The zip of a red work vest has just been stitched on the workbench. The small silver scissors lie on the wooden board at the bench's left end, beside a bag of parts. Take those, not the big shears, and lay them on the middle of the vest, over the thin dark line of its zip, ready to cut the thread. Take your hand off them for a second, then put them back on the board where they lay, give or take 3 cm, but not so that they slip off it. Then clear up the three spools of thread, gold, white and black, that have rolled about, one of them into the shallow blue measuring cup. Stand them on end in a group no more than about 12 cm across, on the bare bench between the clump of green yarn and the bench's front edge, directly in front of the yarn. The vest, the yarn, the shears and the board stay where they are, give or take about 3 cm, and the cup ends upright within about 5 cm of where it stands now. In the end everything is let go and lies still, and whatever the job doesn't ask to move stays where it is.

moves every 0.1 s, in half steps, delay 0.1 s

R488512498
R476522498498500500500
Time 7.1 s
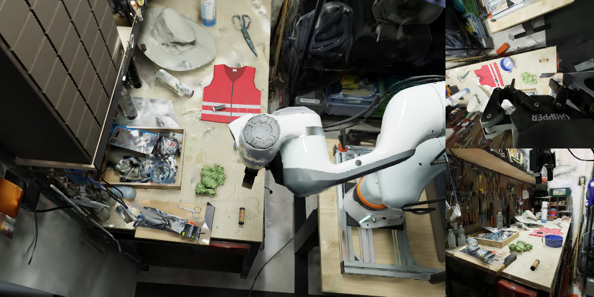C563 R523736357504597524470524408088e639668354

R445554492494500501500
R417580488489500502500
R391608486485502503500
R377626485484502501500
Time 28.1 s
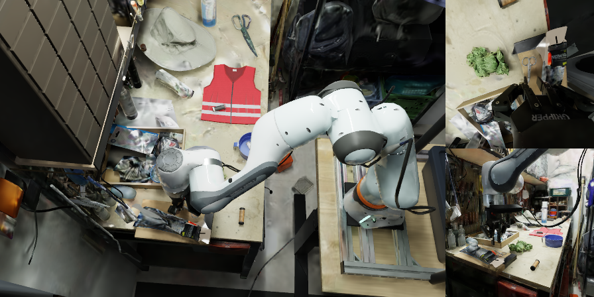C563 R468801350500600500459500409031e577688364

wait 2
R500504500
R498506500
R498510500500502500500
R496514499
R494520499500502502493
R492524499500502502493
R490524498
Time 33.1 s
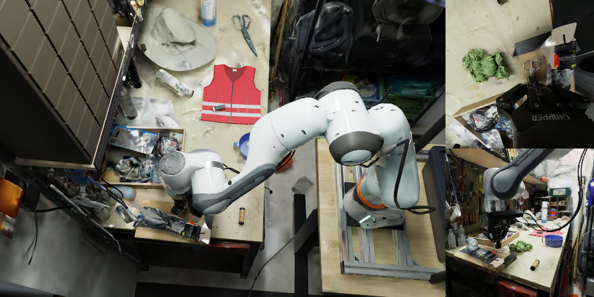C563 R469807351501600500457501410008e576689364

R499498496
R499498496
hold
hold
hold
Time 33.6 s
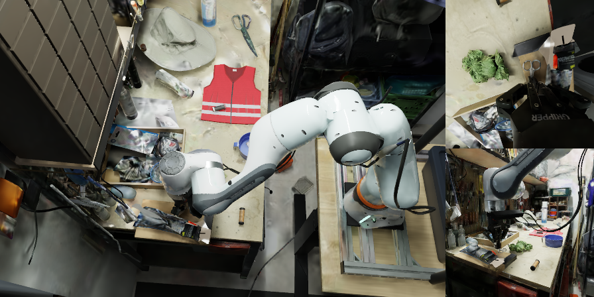C563 R469807350501600500457500410008e576689364

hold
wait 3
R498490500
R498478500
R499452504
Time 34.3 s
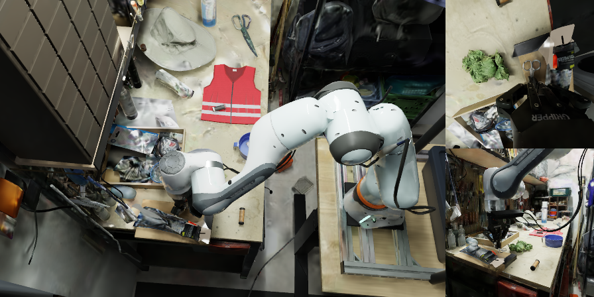C563 R469806351501600499457500410008e576689364

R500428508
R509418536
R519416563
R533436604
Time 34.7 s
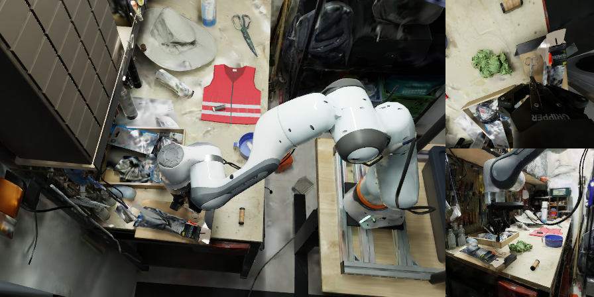C563 R470794354501600499457500410000e581686365

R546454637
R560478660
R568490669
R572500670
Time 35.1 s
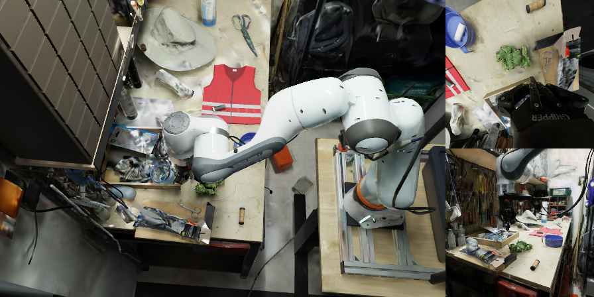C563 R474788373501600499457500410000e586682369

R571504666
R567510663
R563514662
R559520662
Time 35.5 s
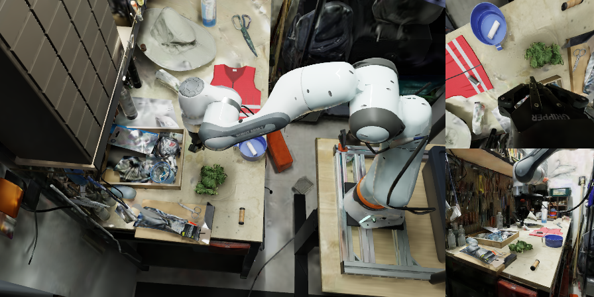C563 R486788404503600499456500410000e592679375

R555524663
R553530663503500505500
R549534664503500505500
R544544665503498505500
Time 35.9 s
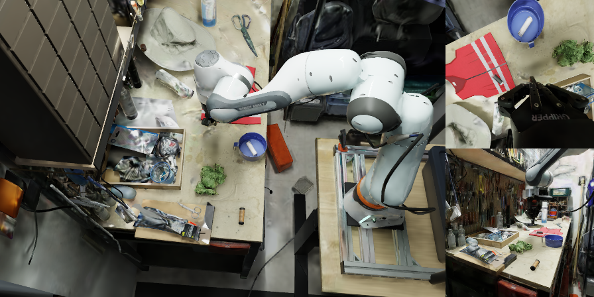C563 R495789426503600499456500410000e594679380

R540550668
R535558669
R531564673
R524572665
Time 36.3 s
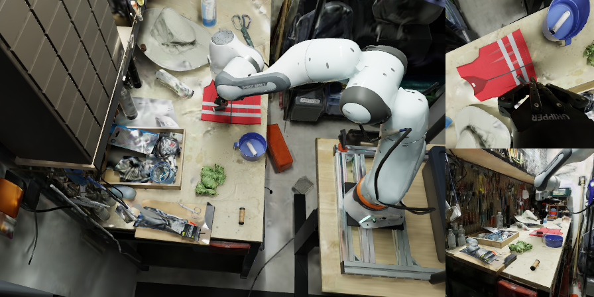C563 R505794450502600499456500410000e594682387

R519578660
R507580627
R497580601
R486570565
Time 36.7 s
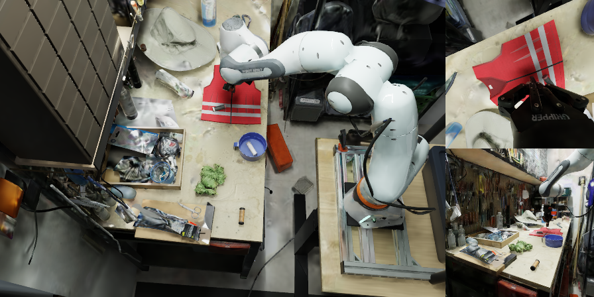C563 R512804470502600498456499410000e590688396

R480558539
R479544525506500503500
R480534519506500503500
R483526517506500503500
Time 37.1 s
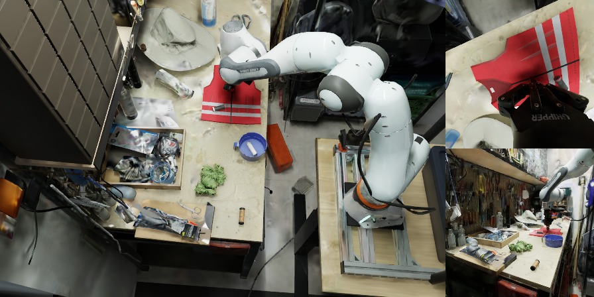C563 R512811475502600498457499410000e588693401

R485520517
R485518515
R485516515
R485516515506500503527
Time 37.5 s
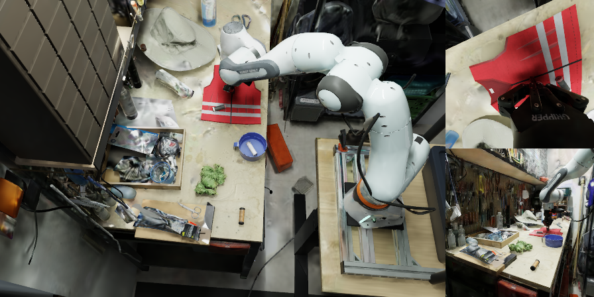C563 R512812475502600498456499410000e587694401

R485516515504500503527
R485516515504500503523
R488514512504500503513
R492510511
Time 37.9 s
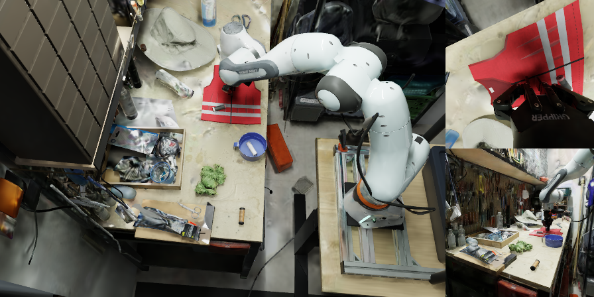C563 R511813476500600499456499410027e587694401

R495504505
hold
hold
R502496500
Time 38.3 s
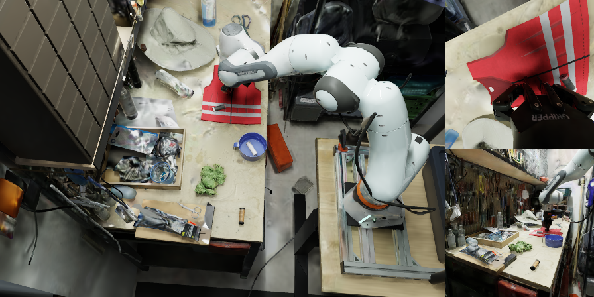C563 R510814477500600500456500410027e586695402

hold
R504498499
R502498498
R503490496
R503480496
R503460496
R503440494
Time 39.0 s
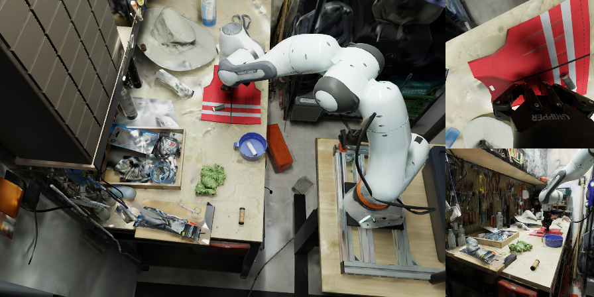C563 R509813478500600500456500410027e586695402

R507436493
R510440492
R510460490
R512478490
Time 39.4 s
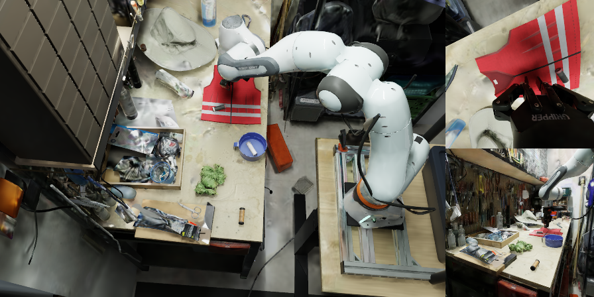C563 R509806478499600501456500410027e588693400

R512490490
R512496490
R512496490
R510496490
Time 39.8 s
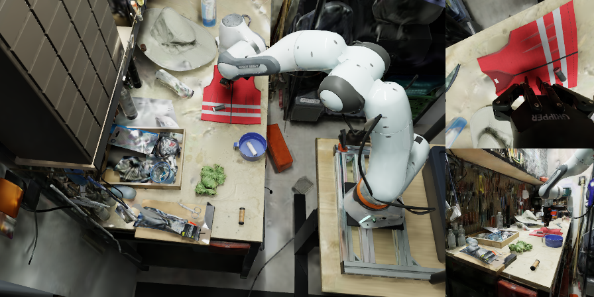C563 R509805478499600501456500410027e588692400

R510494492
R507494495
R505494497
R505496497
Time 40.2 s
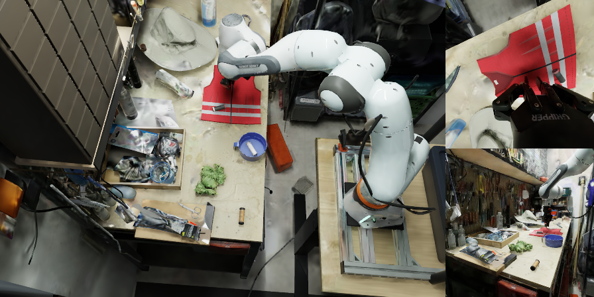C563 R510804477500600500456500410027e588692400

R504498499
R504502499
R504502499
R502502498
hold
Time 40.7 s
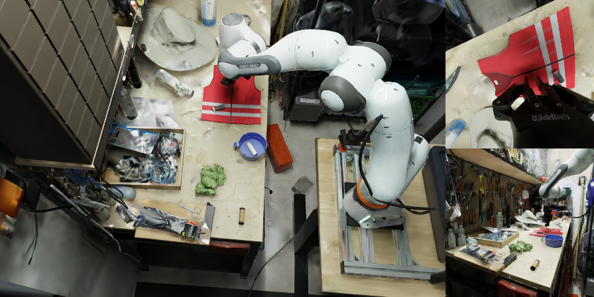C563 R510804477500600499456500410027e589692399

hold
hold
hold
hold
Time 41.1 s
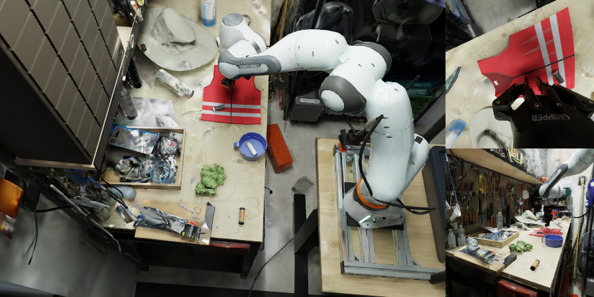C563 R510804477500600499456500410027e589692399

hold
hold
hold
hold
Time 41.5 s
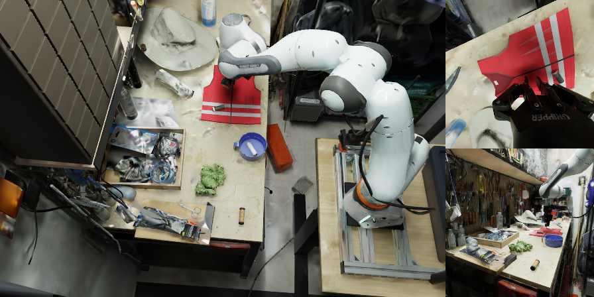C563 R510804477500600499456500410027e589692399

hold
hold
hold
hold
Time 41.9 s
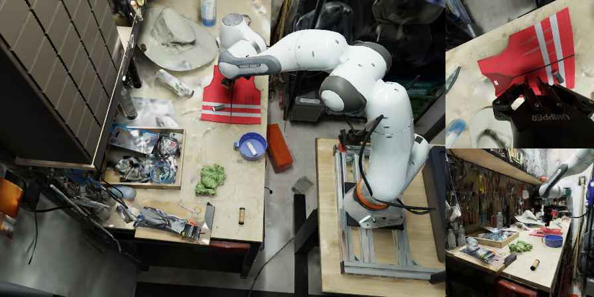C563 R510804477500600499456500410027e589692399

R494498487
R491494474
R478484435
R468474400
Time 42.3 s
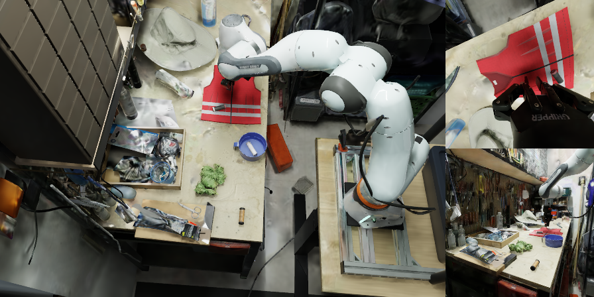C563 R509804475500600500457500410027e589691398

R458466364
R454462343
R456464333
R458468333
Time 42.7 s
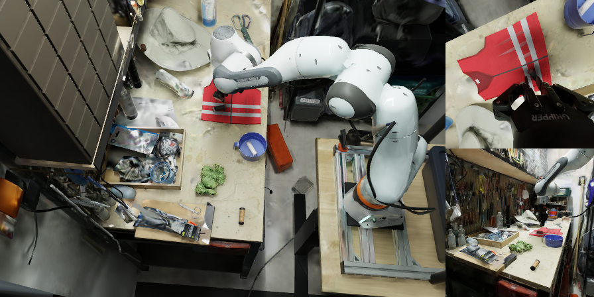C563 R501800456500600499458499409027e590686391

R460476336
R461482340
R458486342
R456490343502506498500
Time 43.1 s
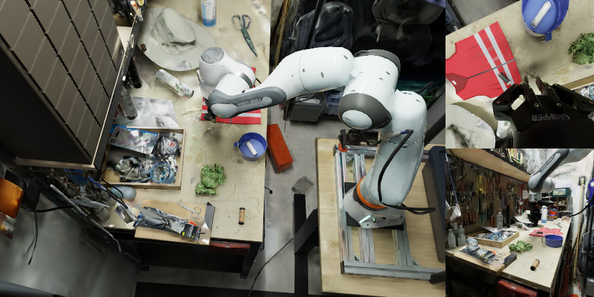C563 R493796430500600499458499409027e591681382

R454492343
R452494343
R452498344
R451500346
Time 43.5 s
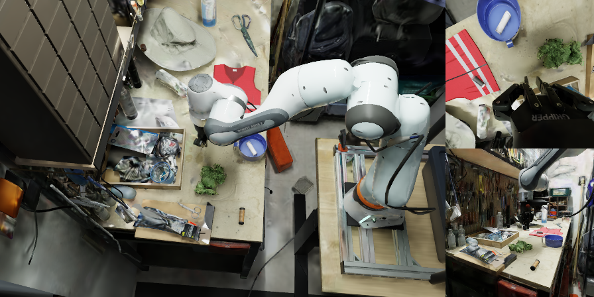C563 R486795404501600500457500410027e591680375

R449504348
R445508347
R439516346
R433524347
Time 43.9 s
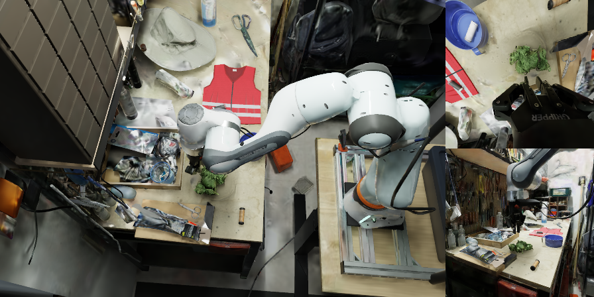C563 R480795379500600500457501410027e589680369

R430532363
R431538377
R441538414
R451534444
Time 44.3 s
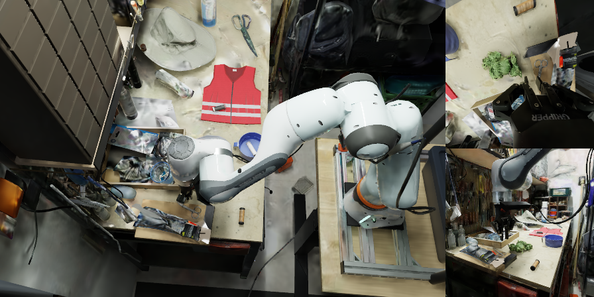C563 R474798356500600501457501410027e583683365

R462524475
R469514492
R474508499
R478504500
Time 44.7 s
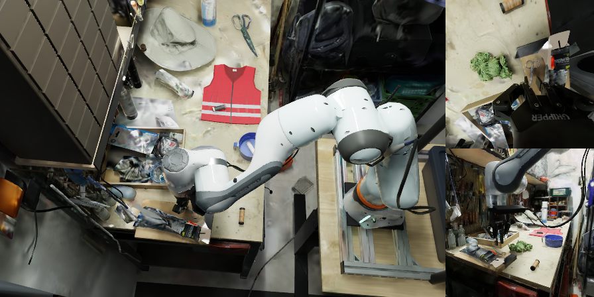C563 R471801351500600501456501410027e579686363

R482504501
R490502500
R496500499
hold
